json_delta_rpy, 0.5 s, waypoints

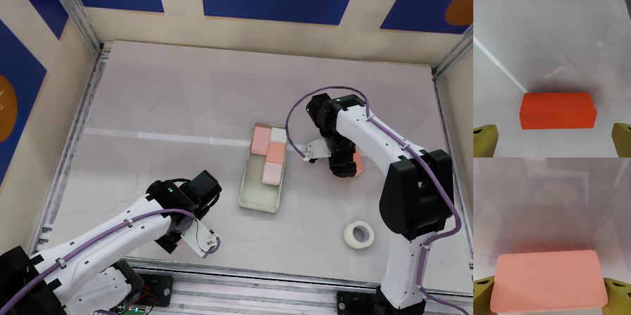R 381 -242 32, -3 -50 -87, 100 -1 -4, 66. L 157 195 50, 3 9 -100, -83 55 3, 85. Camera 40 59 802, 38 2 -92, 8 -100 1

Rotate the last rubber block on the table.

{"right": {"position": {"x": 7.1, "y": -6.6, "z": -0.4}, "rotation": {"roll": -2.3, "pitch": -1.5, "yaw": 0.1}, "grip": 0.55}, "left": {"position": {"x": -0.7, "y": 5.7, "z": 1.8}, "rotation": {"roll": 0.3, "pitch": -1.5, "yaw": -1.2}, "grip": 0.92}}
